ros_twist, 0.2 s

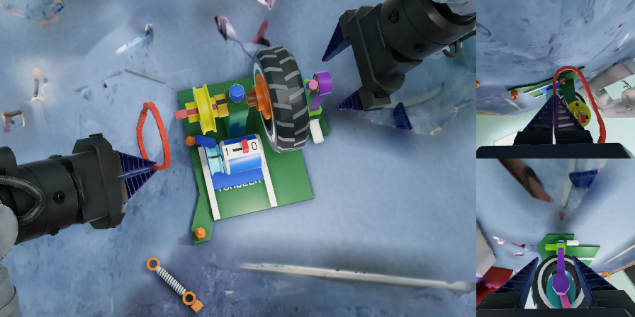R 483 -168 97, -1 32 -95, -98 -21 -6, 74. L 358 102 79, 39 -58 -71, 92 18 35, 6. Camera 155 -2 858, 27 -3 -96, -1 -100 3

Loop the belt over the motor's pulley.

right_twist: {linear: {x: 0.000, y: 0.000, z: 0.000}, angular: {x: 0.00, y: 0.00, z: 0.00}}
right_gripper: {position: 0.074}
left_twist: {linear: {x: -0.006, y: -0.048, z: 0.022}, angular: {x: -0.58, y: 0.66, z: 0.40}}
left_gripper: {position: 0.000}
